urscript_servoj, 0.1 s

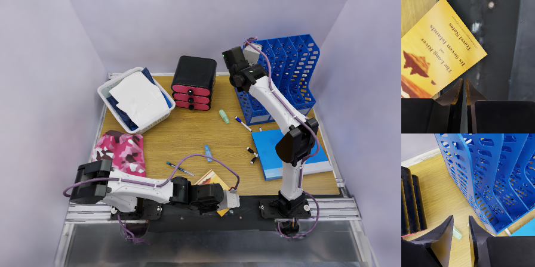R joints 30 115 119 -51 43 35, 480 -143 273, 77 -33 -54, -39 -92 0, 20. L joints -91 77 41 -17 -2 -2, 6 -10 75, 3 -60 -80, -100 -4 -1, 4. Camera -170 42 962, 49 0 -87, -1 -100 0
servoj([0.5184, 2.0013, 2.0789, -0.8845, 0.7419, 0.6168]) # right
rq_move(193) # right
servoj([-1.5812, 1.3500, 0.7233, -0.2989, -0.0292, -0.0314]) # left
rq_move(244) # left

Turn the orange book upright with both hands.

rq_move(195) # right
servoj([-1.5930, 1.3560, 0.6822, -0.2851, -0.0100, -0.0193]) # left
rq_move(246) # left
